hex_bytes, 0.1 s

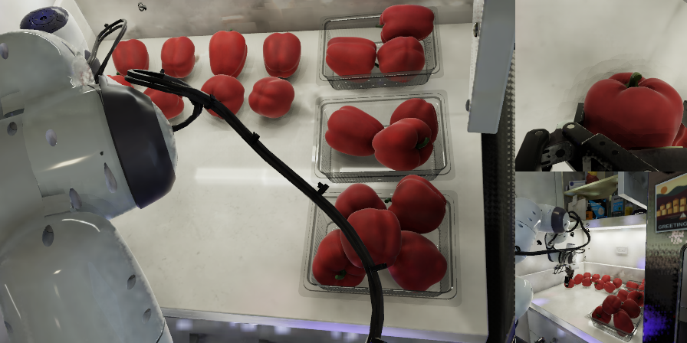R -489 816 690, -22 97 11, -34 -18 92, 87. Camera 848, -17 80 57, 98 21 0

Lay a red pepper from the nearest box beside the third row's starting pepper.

7FD8007E1800800800000
